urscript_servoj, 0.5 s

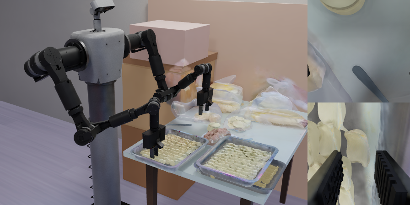R joints -62 93 63 -88 10 114 33, 466 -135 63, 0 0 -100, -6 -100 0, 25. L joints -110 -92 102 -109 -5 131 -14, 473 420 122, -3 -1 -100, -3 -100 1, 80. Camera 1325 -1425 912, -52 78 -34, 83 56 0
servoj([-1.0881, 1.6261, 1.1005, -1.5400, 0.1815, 1.9943, 0.5746]) # right
rq_move(175) # right
servoj([-1.9248, -1.6003, 1.7872, -1.9044, -0.0872, 2.2881, -0.2493]) # left
rq_move(0) # left

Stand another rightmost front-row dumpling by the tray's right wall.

servoj([-1.0736, 1.6271, 1.1124, -1.5758, 0.1958, 2.0315, 0.5768]) # right
rq_move(176) # right
